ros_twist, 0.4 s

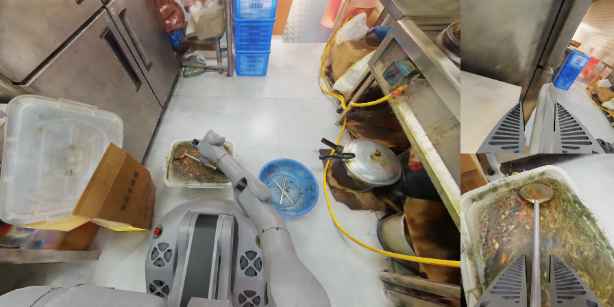R 569 104 296, 14 34 -93, 93 -38 0, 44. L 427 654 837, 89 -16 -42, 0 -94 35, 59. Camera 125 -138 1208, 48 7 -87, 7 -100 -4

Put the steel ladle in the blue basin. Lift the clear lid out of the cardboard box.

right_twist: {linear: {x: 0.008, y: 0.019, z: -0.051}, angular: {x: 0.00, y: 0.00, z: 0.00}}
right_gripper: {position: 0.045}
left_twist: {linear: {x: 0.074, y: -0.015, z: -0.034}, angular: {x: 0.00, y: 0.00, z: 0.00}}
left_gripper: {position: 0.060}
